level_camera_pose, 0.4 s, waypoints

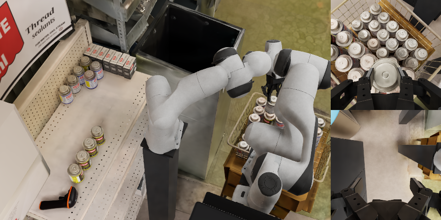R 306 1452 503, 0 100 2, 39 -1 92, 85. L 585 1806 1298, 14 89 -43, -95 0 -31, 40. Camera 1762, 0 83 56, 100 0 0
R577863376500600502539499592085 L646952574514589457405500469040

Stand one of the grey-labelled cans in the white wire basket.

L639964558516587453405500469026
